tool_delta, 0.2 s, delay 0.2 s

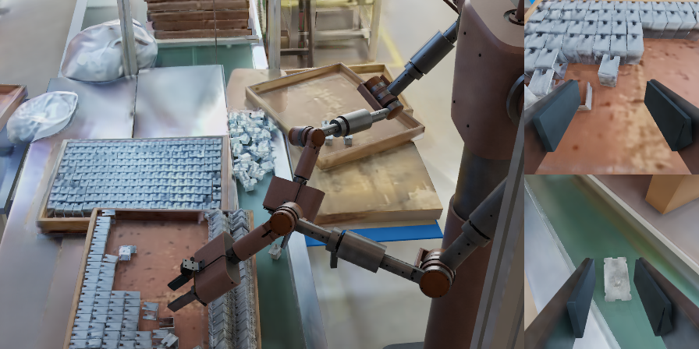R 39 1284 1466, -35 66 -66, -88 0 48, 32. L -186 1162 1153, -78 62 -8, -10 1 100, 55. Camera 1312, 0 59 81, 100 0 0

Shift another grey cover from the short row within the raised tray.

R498502500500500501499 L547505540486489515445
